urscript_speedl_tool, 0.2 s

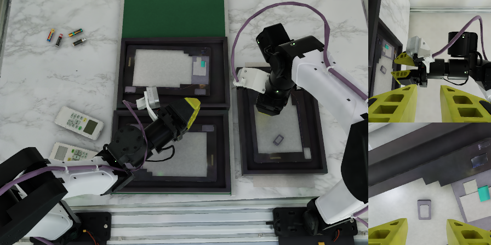R 201 793 307, 0 100 1, 35 -1 94, 35. L 10 691 261, 77 2 64, 2 -100 1, 20. Camera 856, -2 95 30, 100 3 0

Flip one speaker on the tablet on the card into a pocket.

speedl(in_tool([-0.003, 0.002, 0.022, -0.02, -0.01, -0.02]), a=5) # right
rq_move(156) # right
speedl(in_tool([0.000, 0.000, 0.000, 0.00, 0.00, 0.00]), a=5) # left
rq_move(200) # left
